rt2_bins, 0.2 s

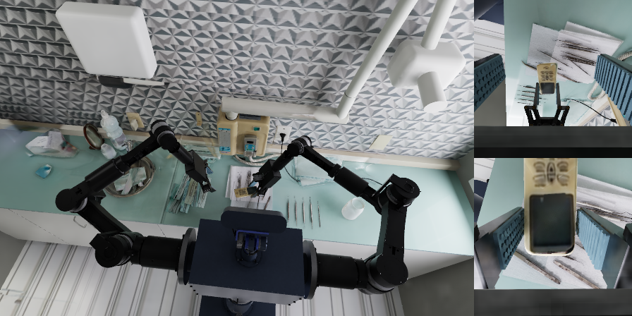R 402 -12 151, -10 41 -91, 96 26 1, 48. L 360 172 276, 11 -36 -93, 96 28 1, 83. Camera -196 30 1298, 56 4 -83, 10 -100 2

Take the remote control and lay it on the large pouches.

0 128 128 128 128 128 128 134 126 142 139 128 128 129 0
